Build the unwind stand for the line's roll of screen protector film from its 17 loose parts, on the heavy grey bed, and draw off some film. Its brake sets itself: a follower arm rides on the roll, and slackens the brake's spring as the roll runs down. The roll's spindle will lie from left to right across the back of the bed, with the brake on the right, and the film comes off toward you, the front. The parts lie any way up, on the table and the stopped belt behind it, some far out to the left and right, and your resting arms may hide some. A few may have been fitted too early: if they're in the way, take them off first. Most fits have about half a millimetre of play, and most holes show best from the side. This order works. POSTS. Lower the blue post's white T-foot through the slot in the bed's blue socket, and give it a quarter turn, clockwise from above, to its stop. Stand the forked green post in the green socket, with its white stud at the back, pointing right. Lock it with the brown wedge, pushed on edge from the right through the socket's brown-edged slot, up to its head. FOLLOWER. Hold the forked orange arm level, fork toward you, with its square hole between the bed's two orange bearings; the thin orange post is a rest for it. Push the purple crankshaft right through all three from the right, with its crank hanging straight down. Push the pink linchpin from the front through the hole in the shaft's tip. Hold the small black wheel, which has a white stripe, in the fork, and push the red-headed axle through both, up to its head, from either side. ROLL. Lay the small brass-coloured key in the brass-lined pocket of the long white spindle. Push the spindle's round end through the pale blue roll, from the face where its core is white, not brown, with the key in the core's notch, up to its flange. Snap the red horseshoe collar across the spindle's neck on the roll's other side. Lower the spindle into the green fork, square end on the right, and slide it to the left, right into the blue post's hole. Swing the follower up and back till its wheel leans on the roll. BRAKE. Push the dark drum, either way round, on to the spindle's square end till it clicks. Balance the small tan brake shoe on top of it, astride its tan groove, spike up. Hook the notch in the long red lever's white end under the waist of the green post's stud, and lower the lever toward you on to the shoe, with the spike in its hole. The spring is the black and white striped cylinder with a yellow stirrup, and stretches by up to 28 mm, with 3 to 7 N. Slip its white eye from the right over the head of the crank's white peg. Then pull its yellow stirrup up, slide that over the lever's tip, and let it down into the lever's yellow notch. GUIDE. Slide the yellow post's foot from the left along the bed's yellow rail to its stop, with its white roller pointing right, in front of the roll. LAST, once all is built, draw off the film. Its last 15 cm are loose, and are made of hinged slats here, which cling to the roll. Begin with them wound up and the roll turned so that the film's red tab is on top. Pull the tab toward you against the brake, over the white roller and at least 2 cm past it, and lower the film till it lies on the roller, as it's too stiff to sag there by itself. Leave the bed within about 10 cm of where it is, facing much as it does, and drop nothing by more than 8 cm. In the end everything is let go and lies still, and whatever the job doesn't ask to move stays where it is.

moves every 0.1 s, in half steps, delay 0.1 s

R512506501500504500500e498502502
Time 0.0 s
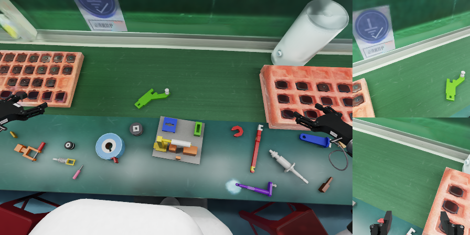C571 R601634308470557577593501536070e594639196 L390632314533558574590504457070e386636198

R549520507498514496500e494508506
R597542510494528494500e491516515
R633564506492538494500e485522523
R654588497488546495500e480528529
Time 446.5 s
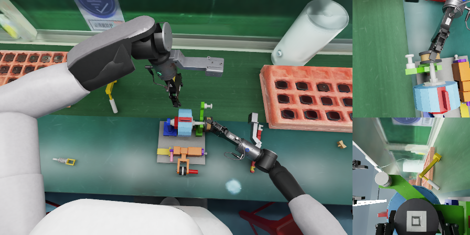C571 R530679311416498554500600504058e602635211 L504647326524597500488503401069e416590289

R494500498
R492500498
R492500498
R492500498
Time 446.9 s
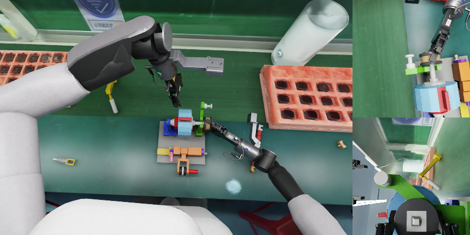C571 R529679311416498554500600504058e602635211 L504647326524597500488503401069e416590289

R492500496
R492500496
R492500498
R490500499
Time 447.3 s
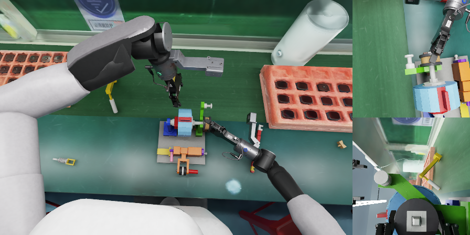C571 R528679311416498554500600504058e602635211 L504647326524597500488503401069e416590289

R490500497
R500500500
hold
hold
hold
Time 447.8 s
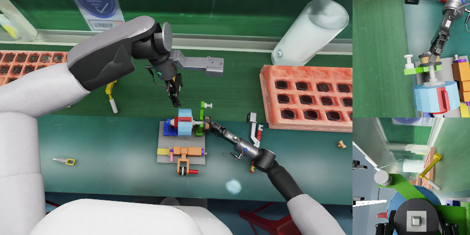C571 R528679311416498554500600504058e602635211 L504647326524597500488503401069e416590289

hold
R498500500500502500514
R498500500500502500513
R500500498500500500511
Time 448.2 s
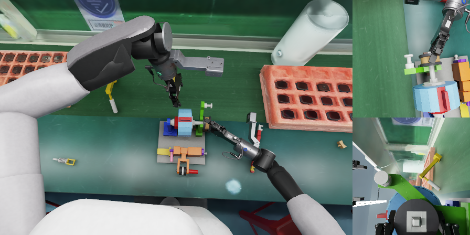C571 R528679311416498554500600504062e602635211 L504647326524597500488503401069e416590289

hold
hold
hold
hold
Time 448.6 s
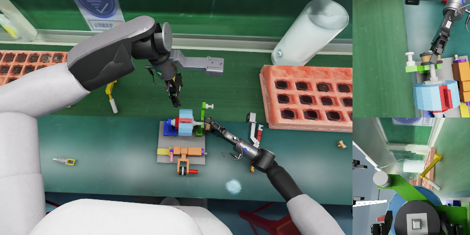C571 R528679311416498554499600504069e602635211 L504647326524597500488503401069e416590289

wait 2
R508498496
R517496489
R523496485
R523496485
R521496487
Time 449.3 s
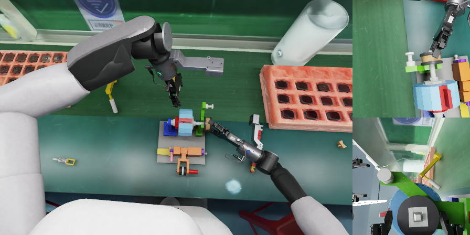C571 R531679309416498554500600504069e603633210 L504647326524597500488503401069e416590289

R519496487
R517496489
R521466487
R525432484
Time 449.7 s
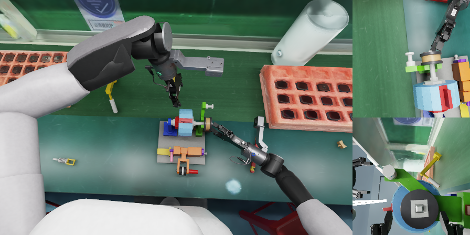C571 R535677306416497554499600504069e606629209 L504647326524597500488503401069e416590289

R515452487
R501488490
R498504496
hold
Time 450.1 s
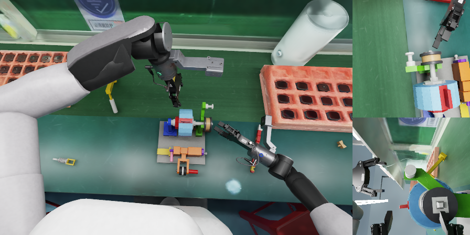C571 R538669305416498554500600504069e610622207 L504647326524597500488503401069e416590289

hold
R500500498502500498500e500498498
R500496494509498491500e502496496
R499490490517496485500e504492492
R499486488527492476500e503488490
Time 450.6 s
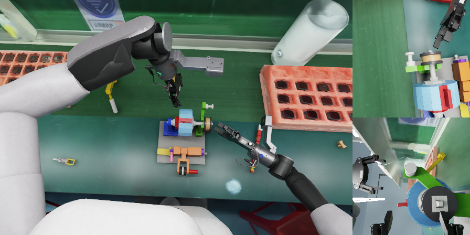C571 R538669304415499553504600508069e610622207 L504647326524597500488503401069e416590289

R499484482532488470500e505486488
R501482480538486468500e505484486
R501482476544484463500e505480484
R498484472546480461500e507478484
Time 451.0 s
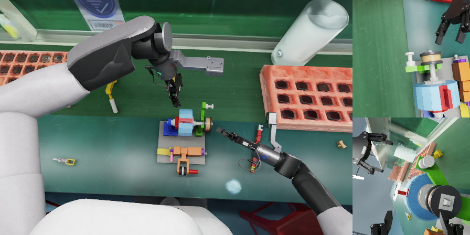C571 R538667300411506546524591534069e611619204 L504647326524597500488503401069e416590289

R498484468546476461500e507476484
R500488466546474461500e507476486
R502492464546474461500e505476486
R502496466542474463500e505478486
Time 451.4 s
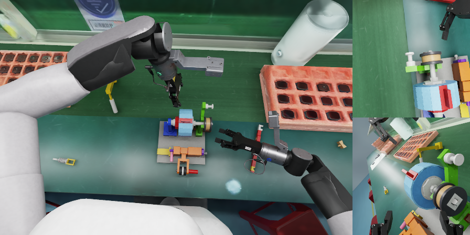C571 R538665294408519534538564566069e612615201 L504647326524597500488503401069e416590289

R502500468534474468500e505480490
R502502474526478474500e504484494
R503502480521484481500e504486496
R501500486513490487500e502492496
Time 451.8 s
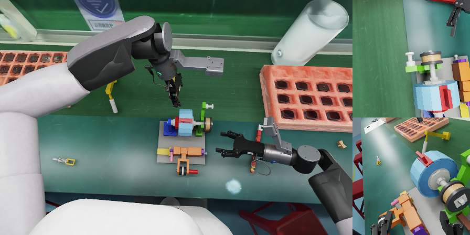C571 R539666288409532525537538585069e613611200 L504647326524597500488503401069e416590289

R500500492504494496500e500496498
hold
hold
hold
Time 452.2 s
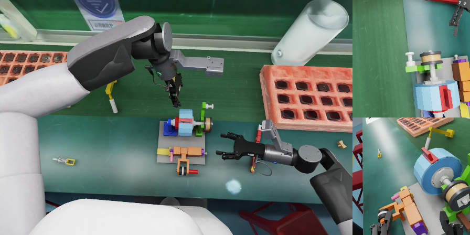C571 R539666287409535523535534587069e613611199 L504647326524597500488503401069e416590289

hold
R500506498504500498500e500500498
R500526494507498490500e500498496
R497552484513496481500e500498496
R492568474521492477500e500498494
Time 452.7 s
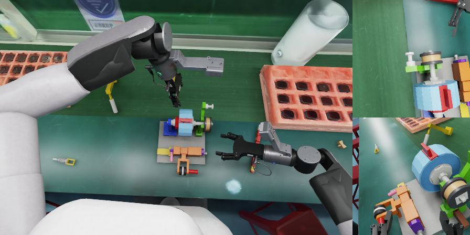C571 R539670287411539524536528589069e613610199 L504647326524597500488503401069e416590289

R488574463524486474500e500496492
R481572453529482476500e500496492
R473562446531480480500e499494490
R466550438531478484500e499494490
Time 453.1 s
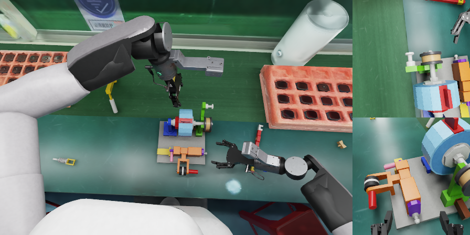C571 R537684280417550524529502596069e613610198 L504647326524597500488503401069e416590289

R460536434531474490500e499494490
R456522433526474496500e500496492
R458512436520478501500e500496494
R467504448516482503500e500496494
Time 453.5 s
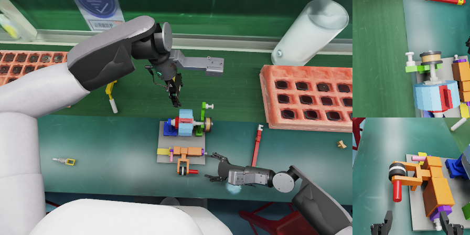C571 R530690268417551521512479597069e613609196 L504647326524597500488503401069e416590289

R478502463508490504500e500498496
R491500485e500498498
R496500494
hold
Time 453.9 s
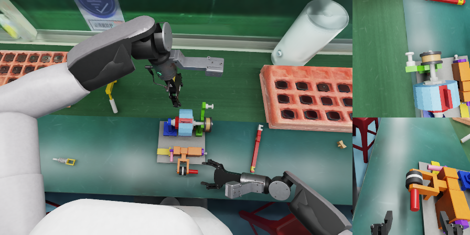C571 R526691263415549519506474596069e613608195 L504647326524597500488503401069e416590289

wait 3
R498500500e493510490
R492506500e478532469
R486510505502500500500e457562449
R479512511e436582438
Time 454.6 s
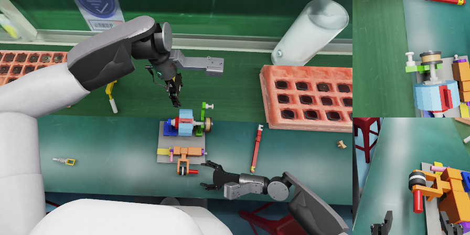C571 R525692261414549517504474597069e610613192 L504647326524597500488503401069e416590289

R475510518e424588442
R473506520e427576456
R481502515e448552475
R491500511e475524489
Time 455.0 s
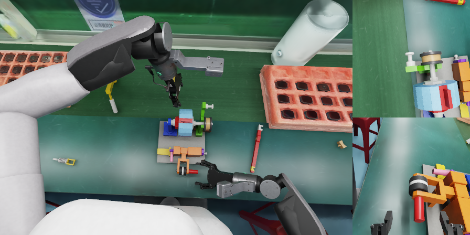C571 R520694263414549517505474596069e598627182 L504647326524597500488503401069e416590289

R500500504
R502502502
hold
hold
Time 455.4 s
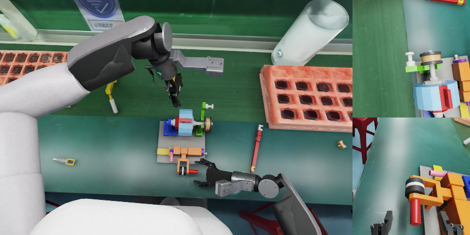C571 R519694264414548518506473596069e595629181 L504647326524597500488503401069e416590289

hold
R498502500498500500466
R494504500498500500466
R492504500500500500476
R492504500500500500494
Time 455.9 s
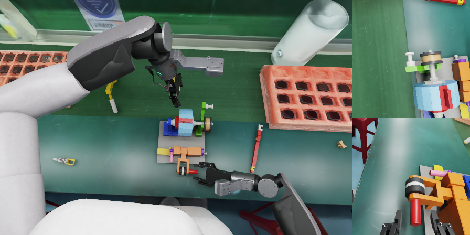C571 R519695264414548518505474596039e595630182 L504647326524597500488503401069e416590289

R492504502
R492504502
R492504502500500500488
R492504502500500500488
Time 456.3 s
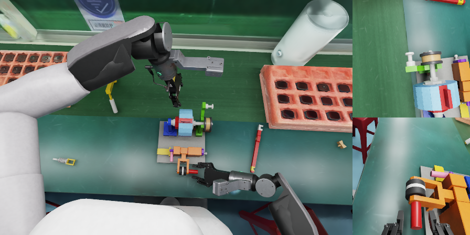C571 R517695264414548518505474596034e594631182 L504647326524597500488503401069e416590289

R492504502500500500492
R494504500
R498502500
hold
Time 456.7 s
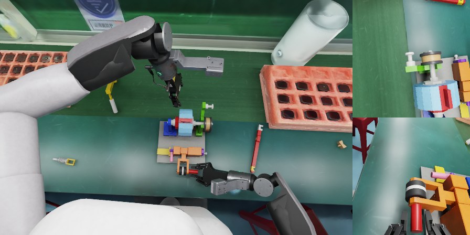C571 R516696265414549518505474596025e594631182 L504647326524597500488503401069e416590289

hold
R500500502500500500475
R500500502500500500475
R498500500500500500485
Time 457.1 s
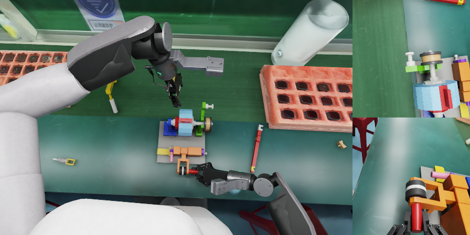C571 R516696265414549518505474596015e594631182 L504647326524597500488503401069e416590289

R498500500500500500485
R500498500500500500485
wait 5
R500480502
R500462504
R499452512
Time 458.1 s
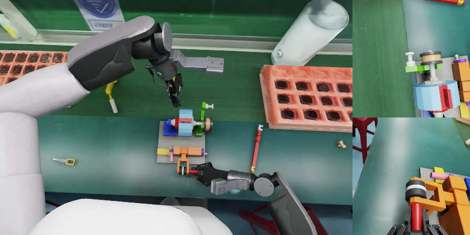C571 R516694265415549518505474596015e594631182 L504647326524597500488503401069e416590289

R499452516
R501454522
R502458528
R500462532
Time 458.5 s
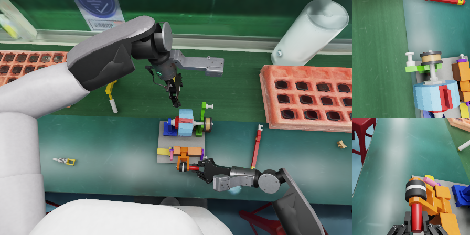C571 R516685268414549518506474596015e597629183 L504647326524597500488503401069e416590289

R500464536
R500472536
R502480532
R502486528
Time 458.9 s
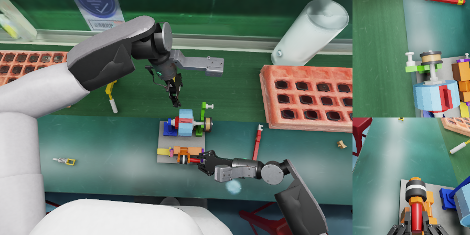C571 R517679275415549518505474596015e598630188 L504647326524597500488503401069e416590289

R499492520
R499494522
R499494524
R502494526
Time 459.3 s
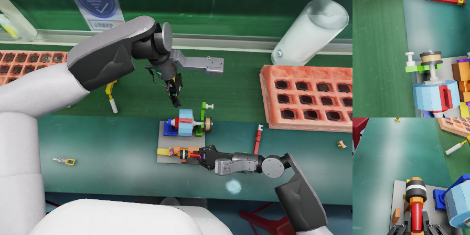C571 R517677279415549518505474596015e599632192 L504647326524597500488503401069e416590289

R501496522e512498525
R499498520e514496525
R499500518
R501500518
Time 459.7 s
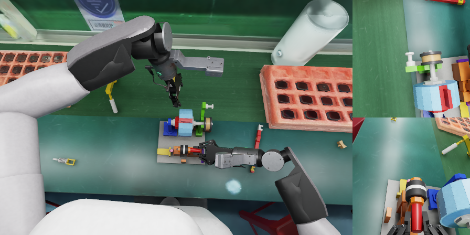C571 R517676283415549518505473596015e601632196 L504647326524597500488503401069e416590289

R501500516
R499500514
R499500514
R499500510
